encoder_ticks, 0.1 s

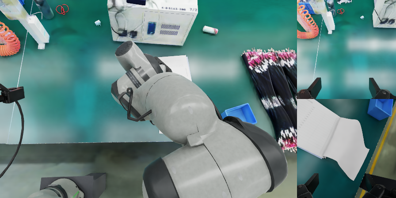R joints 41 13 -22 -132 -20 121 88, 426 -187 201, -20 -48 -86, -77 -46 44, 88. L joints 5 -64 6 -160 2 126 7, 352 307 501, 50 0 -86, 0 -100 0, 88. Camera 163 -54 1047, 28 -9 -96, -2 -100 8
2519,2199,1798,547,1817,3430,3044,88,2103,1324,2113,222,2071,3487,2126,88

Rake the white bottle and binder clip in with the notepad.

2583,2317,1778,598,1791,3424,3185,88,2103,1324,2113,222,2071,3487,2126,88
